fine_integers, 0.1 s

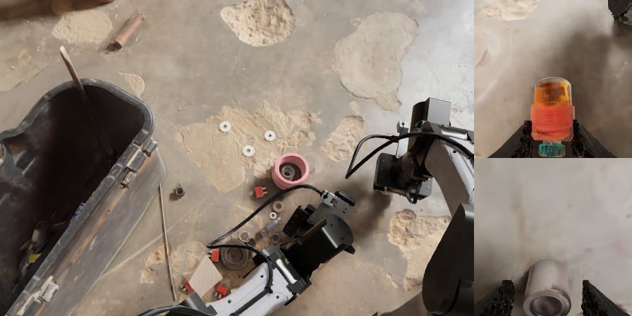R 284 -364 25, -1 0 -100, -43 -90 0, 49. L 256 -216 28, 51 -52 -69, -72 -69 -1, 29. Camera 130 -11 877, 31 -6 -95, -20 -98 0
28421,-36392,2542,-30636,6865,191,4880,25637,-21561,2811,24221,-10396,10468,2869

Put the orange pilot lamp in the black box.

28373,-36150,5689,-30641,6803,258,4994,25663,-18824,9738,24431,-10904,10614,1844
